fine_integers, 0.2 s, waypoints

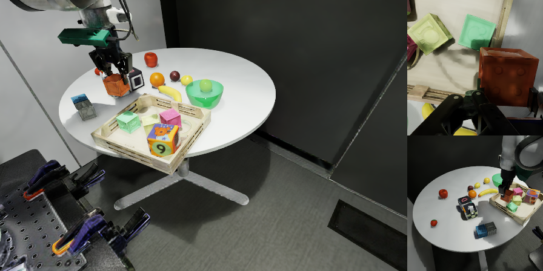R 493 210 164, 1 -1 -100, -43 90 -1, 48. Camera 206 -426 480, 55 50 -67, 66 -75 -2
49348,20969,16354,-6989,30540,-136,4803

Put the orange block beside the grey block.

44840,23312,15739,-10928,29514,41,856
